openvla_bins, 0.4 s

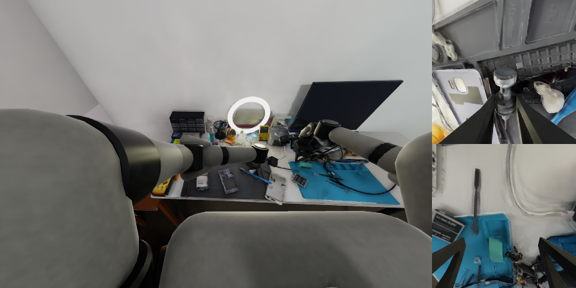R 425 52 693, 0 71 71, 15 -70 70, 89. L 205 108 726, 11 47 88, -31 85 -42, 24. Base. Camera 617, -1 -70 -71

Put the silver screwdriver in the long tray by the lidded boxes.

128 128 128 128 128 128 253 132 115 108 130 132 127 39 128 128 128
